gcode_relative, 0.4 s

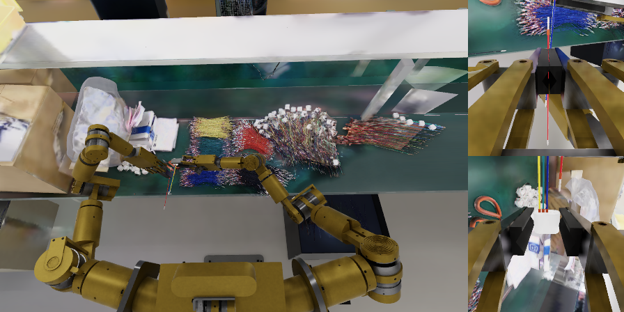R 486 237 191, 20 91 -37, 2 37 93, 28. L 420 267 209, -2 -37 -93, -4 -93 37, 0. Camera -14 -48 1226, 46 2 -89, -1 -100 -2

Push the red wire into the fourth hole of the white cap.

T1 G91 G1 X0.0 Y0.0 Z0.0 A0.0 B0.0 C0.0 S0.0
T2 G91 G1 X0.4 Y-6.6 Z-1.3 A0.0 B0.0 C0.0 S0.1
